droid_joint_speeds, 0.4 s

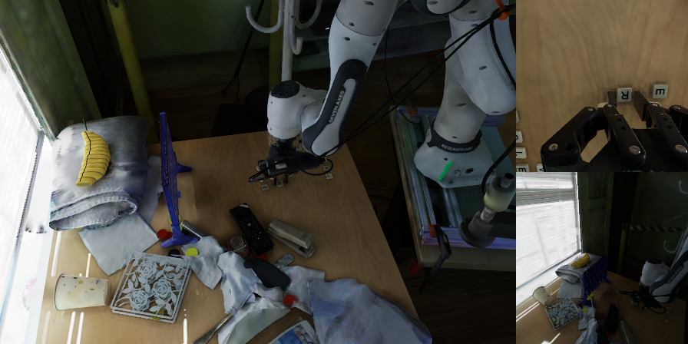R joints 10 25 -3 -142 5 167 79, 462 54 17, 0 0 -100, 97 26 0, 31. Camera 483 876 1020, 4 -65 -76, -100 -6 0

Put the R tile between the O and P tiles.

[0.00, 0.00, 0.00, 0.00, 0.00, 0.00, 0.00, 0.64]
